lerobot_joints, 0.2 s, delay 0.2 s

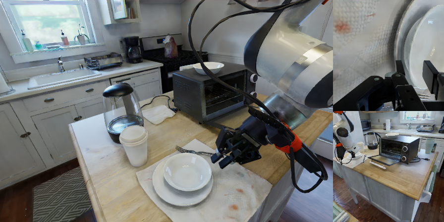R joints 8 11 7 -144 115 157 -56, 480 159 68, 42 51 -75, 48 58 66, 29. Camera 298 463 407, 71 -53 -46, -63 -78 -7
{"j1.pos": 7.6, "j2.pos": 10.8, "j3.pos": 7.2, "j4.pos": -144.5, "j5.pos": 115.2, "j6.pos": 156.7, "j7.pos": -55.9, "grip.pos": 32}

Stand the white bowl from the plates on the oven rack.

{"j1.pos": 8.5, "j2.pos": 15.5, "j3.pos": 7.4, "j4.pos": -140.8, "j5.pos": 118.9, "j6.pos": 157.1, "j7.pos": -59.2, "grip.pos": 25}
